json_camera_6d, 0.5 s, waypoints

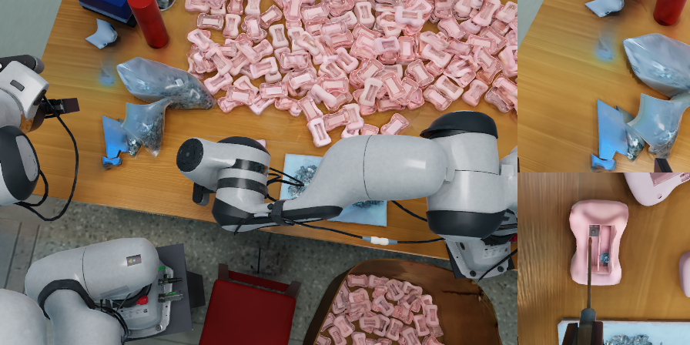R -13 53 1109, 34 25 91, 5 -97 24, 13. L -439 -134 863, -9 -20 98, 99 -15 6, 90. Camera 1179, 0 -28 -96
{"right": {"position": [-0.013, 0.053, 1.109], "rotation": [-0.939, 0.034, 0.343, 0.054, -0.968, 0.244], "gripper": 0.013}, "left": {"position": [-0.439, -0.134, 0.863], "rotation": [-0.132, -0.969, -0.211, 0.987, -0.147, 0.061], "gripper": 0.090}}

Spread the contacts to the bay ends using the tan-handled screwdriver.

{"right": {"position": [-0.014, 0.049, 1.100], "rotation": [-0.918, 0.044, 0.394, 0.067, -0.962, 0.265], "gripper": 0.000}, "left": {"position": [-0.439, -0.134, 0.863], "rotation": [-0.131, -0.969, -0.211, 0.987, -0.147, 0.061], "gripper": 0.090}}
